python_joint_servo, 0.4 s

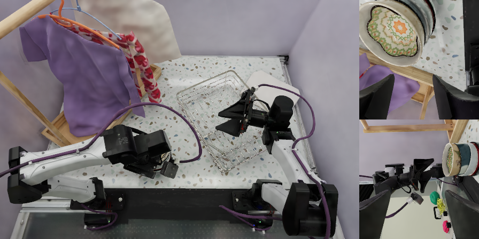R joints -3 61 30 21 -77 80, 218 -138 264, 27 96 -5, -3 -4 -100, 86. L joints -72 71 69 -76 -13 39, 118 130 197, 27 -13 -95, -90 32 -30, 60. Camera -164 0 952, 48 0 -87, 0 -100 0
right.servo_j([-0.049, 1.063, 0.516, 0.366, -1.339, 1.405])
right.gripper.move(0.086)
left.servo_j([-1.263, 1.234, 1.209, -1.333, -0.224, 0.672])
left.gripper.move(0.060)

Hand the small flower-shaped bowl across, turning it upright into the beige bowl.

right.gripper.move(0.087)
left.servo_j([-1.232, 1.191, 1.236, -1.405, -0.209, 0.705])
left.gripper.move(0.061)
